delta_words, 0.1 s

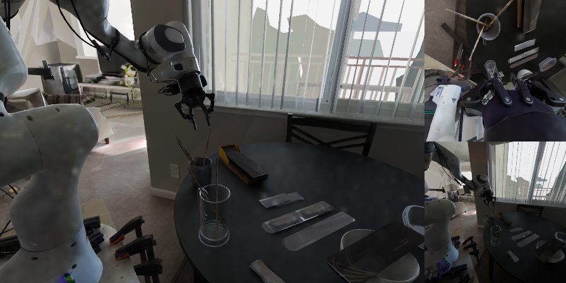R -33 274 782, 28 88 -40, 96 -26 10, 42. Camera 562, 0 39 92, 100 -1 0

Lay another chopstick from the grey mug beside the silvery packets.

R left 15 down 3 away 4 tipleft 1 close 1
